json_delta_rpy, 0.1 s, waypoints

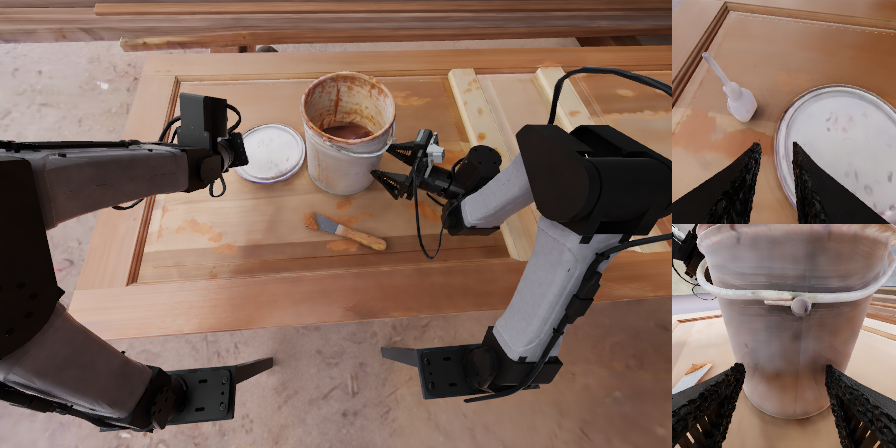R 416 -146 82, 50 86 -5, 86 -50 -2, 76. L 485 202 64, 72 13 -68, 16 -99 -2, 30. Camera 67 1 558, 40 -6 -92, -8 -100 3

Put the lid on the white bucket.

{"right": {"rotation": {"roll": 0.0, "pitch": -0.7, "yaw": -0.1}, "grip": 0.80}, "left": {"position": {"x": -2.8, "y": 1.9, "z": -5.5}, "rotation": {"roll": -0.7, "pitch": 1.4, "yaw": 0.5}}}
